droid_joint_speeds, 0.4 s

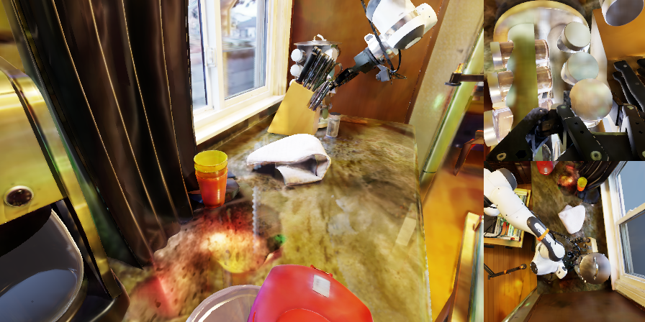R joints -7 18 -33 -110 72 133 -91, 619 -353 182, 69 18 -71, -13 98 12, 45. Camera 207 594 376, 61 -63 -48, -72 -69 -1

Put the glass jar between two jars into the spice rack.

[0.00, 0.01, 0.00, 0.02, 0.00, -0.02, 0.01, 0.95]
